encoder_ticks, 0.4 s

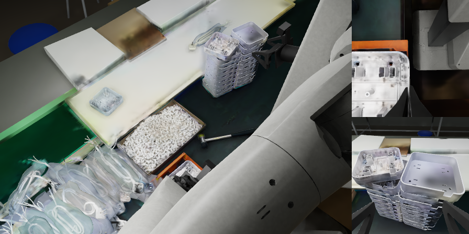R joints 45 -3 -3 133 -4 -19 1, 361 -241 240, 94 1 -35, 1 -100 0, 89. L joints 28 79 -93 -117 12 10 19, 199 250 48, 0 -50 -86, -100 1 -1, 2. Camera -11 562 980, 41 -40 -82, -70 -71 0
2556,2016,2013,3566,2004,1829,2063,89,2363,2944,994,719,2183,2163,2266,2

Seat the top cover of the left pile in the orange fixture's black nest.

2555,2016,2017,3567,2006,1827,2061,89,2346,2929,1008,729,2181,2178,2273,0
